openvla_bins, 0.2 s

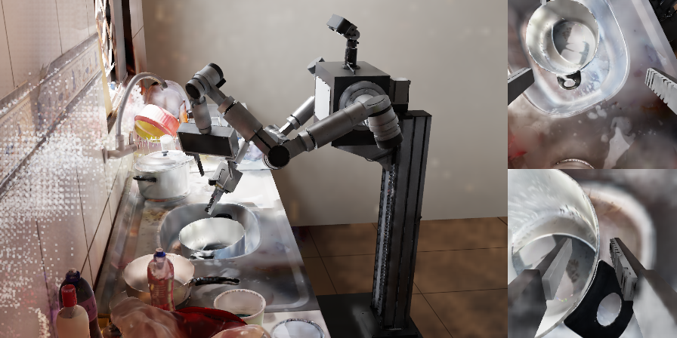R -159 145 1983, -47 88 1, -32 -17 93, 31. L -108 15 1637, 14 71 69, 94 12 -31, 90. Camera 828, 0 -94 -34

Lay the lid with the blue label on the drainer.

127 84 127 136 117 130 152 128 128 128 128 128 128 255
